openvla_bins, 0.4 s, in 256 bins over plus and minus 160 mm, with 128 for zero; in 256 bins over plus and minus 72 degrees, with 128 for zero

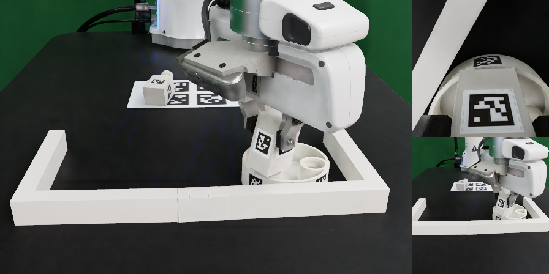R 68 -9 529, 1 89 45, -59 -36 73, 35. Camera 305, -1 -90 -44

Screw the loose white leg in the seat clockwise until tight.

130 128 128 130 194 159 0
